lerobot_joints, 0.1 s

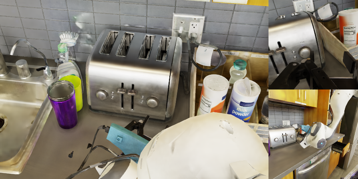R joints 16 18 29 -136 -128 108 -17, 564 306 149, 99 -9 -11, -11 -97 -20, 56. Camera 14 167 818, 68 25 -69, 35 -94 0
{"j1.pos": 15.9, "j2.pos": 17.5, "j3.pos": 28.5, "j4.pos": -136.0, "j5.pos": -127.9, "j6.pos": 107.9, "j7.pos": -17.3, "grip.pos": 64}

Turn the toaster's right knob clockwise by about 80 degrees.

{"j1.pos": 15.0, "j2.pos": 21.8, "j3.pos": 24.8, "j4.pos": -133.4, "j5.pos": -144.0, "j6.pos": 113.6, "j7.pos": -21.8, "grip.pos": 65}
